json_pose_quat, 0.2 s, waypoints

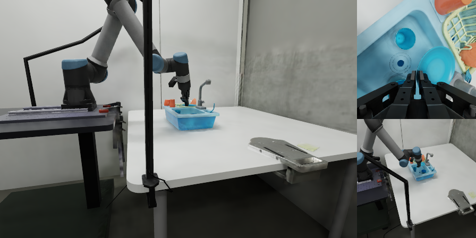R 599 -21 147, 26 35 -90, 53 73 44, 5. Camera 254 -1027 290, 27 94 -23, 96 -28 1
{"arm": {"position": [0.599, -0.021, 0.147], "rotation": [0.069, 0.303, 0.926, 0.213], "gripper": 0.005}}

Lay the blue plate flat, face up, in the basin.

{"arm": {"position": [0.599, -0.022, 0.135], "rotation": [0.069, 0.304, 0.926, 0.212], "gripper": 0.000}}
